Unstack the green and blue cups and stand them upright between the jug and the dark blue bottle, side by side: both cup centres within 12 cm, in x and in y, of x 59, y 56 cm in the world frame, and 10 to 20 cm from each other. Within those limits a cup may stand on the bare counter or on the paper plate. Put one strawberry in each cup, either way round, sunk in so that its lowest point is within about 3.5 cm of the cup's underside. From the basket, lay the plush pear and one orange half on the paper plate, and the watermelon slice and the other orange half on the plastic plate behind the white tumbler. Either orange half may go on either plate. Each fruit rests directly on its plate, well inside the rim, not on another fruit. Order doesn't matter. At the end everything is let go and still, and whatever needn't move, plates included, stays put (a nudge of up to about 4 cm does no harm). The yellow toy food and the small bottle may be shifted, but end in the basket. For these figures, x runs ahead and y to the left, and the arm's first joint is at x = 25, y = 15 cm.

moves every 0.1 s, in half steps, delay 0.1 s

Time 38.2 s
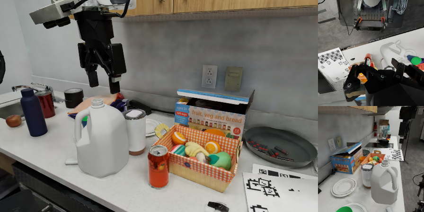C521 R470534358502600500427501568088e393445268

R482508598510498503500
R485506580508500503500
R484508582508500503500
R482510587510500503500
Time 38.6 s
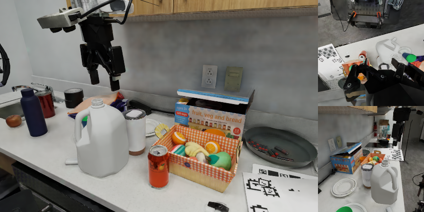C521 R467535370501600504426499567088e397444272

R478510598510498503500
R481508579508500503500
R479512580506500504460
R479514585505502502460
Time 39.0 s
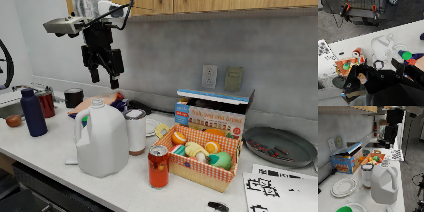C521 R464537381501600507424496565087e401443278

R474516595505502502460
R478514578503502503460
R476516579502502504465
R476520583502502504475
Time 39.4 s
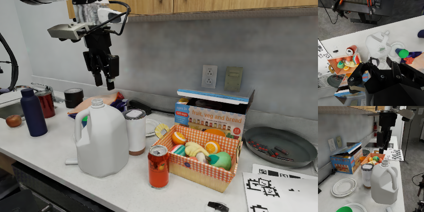C521 R460540391501600509424495565053e404442284

R472522594503502503484
R477518576503502503493
R475522577
R474524580
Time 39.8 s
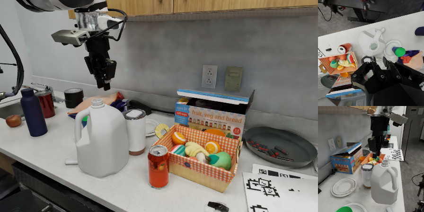C521 R455544403500600510424494564032e409442292

R469528588
R478522572
R477530570
R474536569
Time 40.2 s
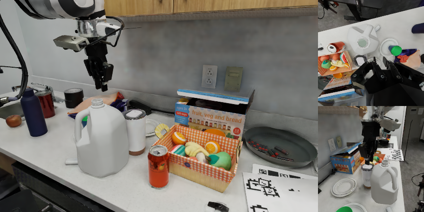C521 R451547412499599510424492564032e412443299

R468542576
R475534560
R472540559504504498500
R470546558508506499500
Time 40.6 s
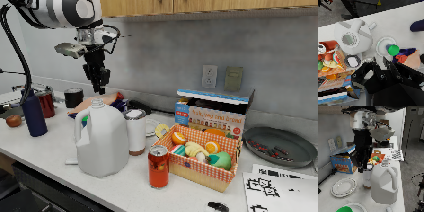C521 R445553420498599510424492565032e416445306

R462552559510508498500
R469542545508506499500
R464548539508506499500
R463552537510506498500
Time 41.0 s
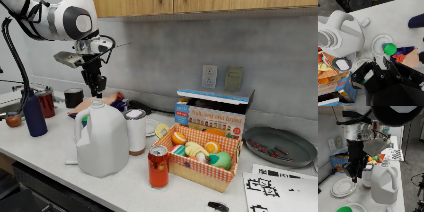C521 R439560428498599515426489566032e418447312

R462556533512508497500
R468548522507506497500
R471544514507506497500
R477536512506506498500
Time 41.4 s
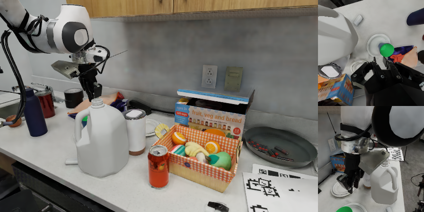C521 R434568433499598519427486567032e419450317

R480530508506504498500
R481528506506504498500
R484524504506504498500
R488520503506504498500
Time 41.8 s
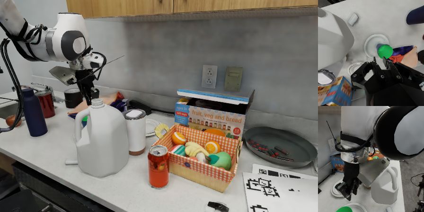C521 R430572435499598522428484568032e420451320

R490518502
R492516501
R492516501
R492514501504502498500
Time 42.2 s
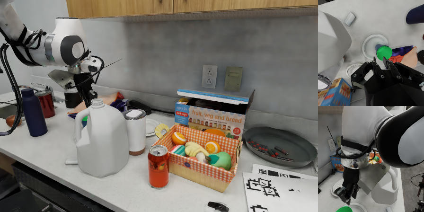C521 R428575436499597523429483568032e420452321

R496510500
R500506496
R502502495
R501500493
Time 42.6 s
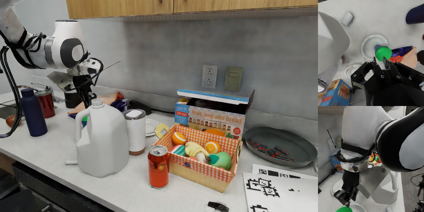C521 R427577437499597524429482568032e421452322

R504500494
R503500492
R503500492
R501498493
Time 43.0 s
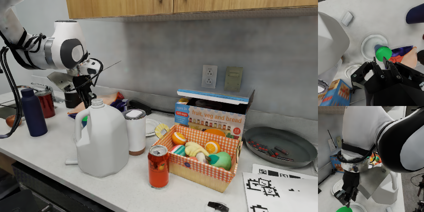C521 R427577437499597524429482568032e421452322

R502496495
R503494497
R503494497
R501494497
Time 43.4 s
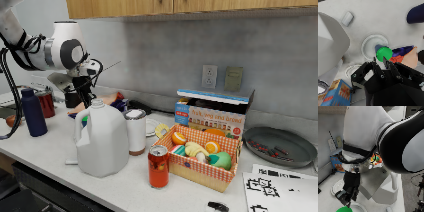C521 R427577437500597525429482568032e420452322

R499496498
hold
hold
hold
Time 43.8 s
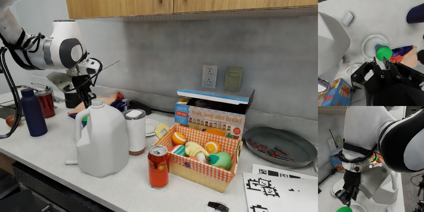C521 R427576436500597525429482568032e420452322

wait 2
R501516502
R502530504
R501540508
R502550514
R499552520
R500552522
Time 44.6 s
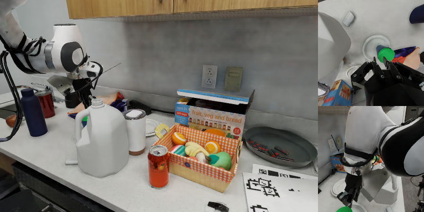C521 R428580435501597524429483569032e421453323

R499550524
R498548527
R498536527
R500524526
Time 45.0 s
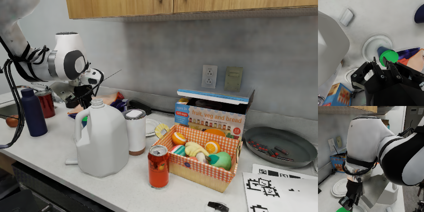C521 R428586436500597524429484569032e422455327

R500514526
R502508525
R502506525
R501508523
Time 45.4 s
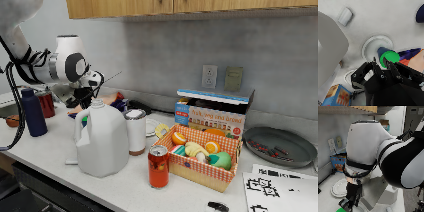C521 R428588436500597524429483569032e422456328

R501506519
R501504513
R500502506500500500468
R499500503500500500468
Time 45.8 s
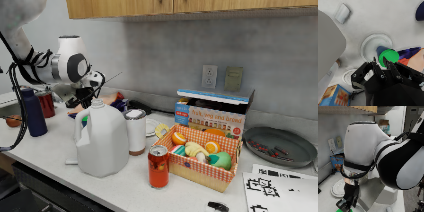C521 R428588438500597524429483569030e423457330

R500498500500500500471
R500498500500500500481
R500500500500500500490
hold
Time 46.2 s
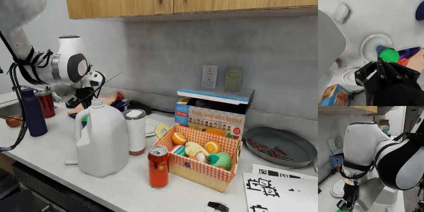C521 R428588439500597525429483569003e423457330

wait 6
R500484500
R501468502
R501438502
R498412496
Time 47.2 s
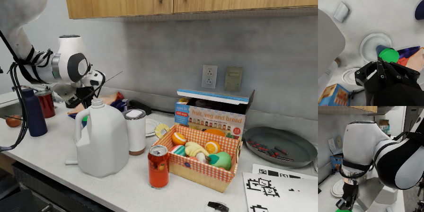C521 R428587440500597526429482568003e422457329

R496392491
R494382485
R494412481
R495446478
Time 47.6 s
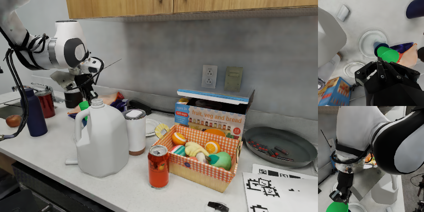C521 R428574442502596526430482569003e421454324

R495478478495498504497
R496494480495498504497
R497500482495496504497
R496498484
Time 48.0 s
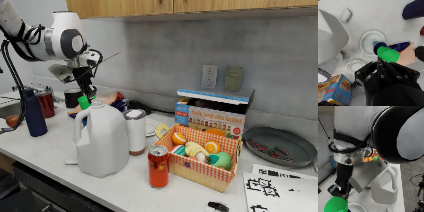C521 R428570441501597525430483569003e419452321

R497496488
R496494491
R497494493
R500496494
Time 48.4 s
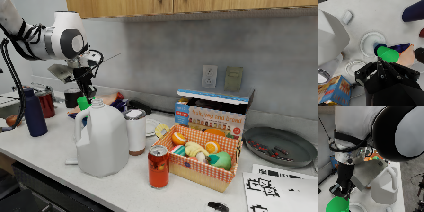C521 R428570440500597524429483568003e419451321

R501498497
hold
hold
hold
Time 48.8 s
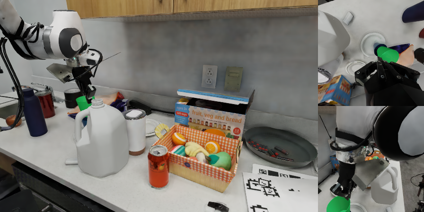C521 R428569439500597524429483568003e419451320

hold
R482494482504500498497
R460486460
R446480449508500499497
R436474438510502498497
R433470432512502497497
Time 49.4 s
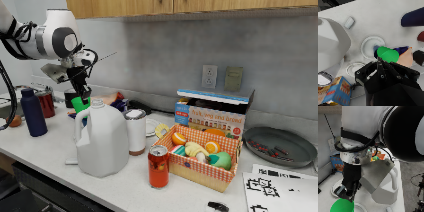C521 R423568434499597524428483568003e417449316

R434470428513504495497
R431490433511504495497
R429512438509504496497
R433526448508504499497
